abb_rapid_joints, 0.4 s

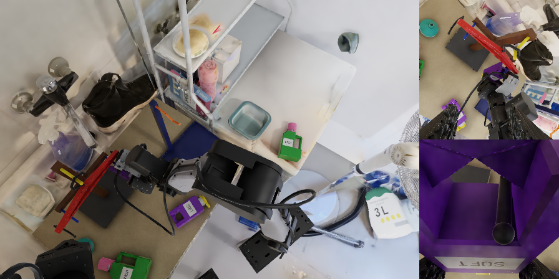R joints 29 113 51 13 -3 -4, 390 79 173, 55 36 -75, 56 -83 1, 56. L joints 29 57 87 -81 14 -41, 199 217 508, 64 9 -77, 71 -45 54, 42. Camera 71 30 987, 32 -23 -92, -58 -81 0
T_ROB_R: MoveAbsJ [29.4,113.0,51.3,13.2,-3.0,-3.8], vmax, fine, tool0;
T_ROB_R: g_MoveTo 55.9;
T_ROB_L: MoveAbsJ [28.8,56.9,86.7,-81.5,13.6,-41.1], vmax, fine, tool0;
T_ROB_L: g_MoveTo 41.7;

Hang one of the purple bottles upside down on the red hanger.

T_ROB_R: MoveAbsJ [30.4,115.3,51.2,12.1,-2.4,-2.7], vmax, fine, tool0;
T_ROB_R: g_MoveTo 15.0;
T_ROB_L: g_MoveTo 42.2;
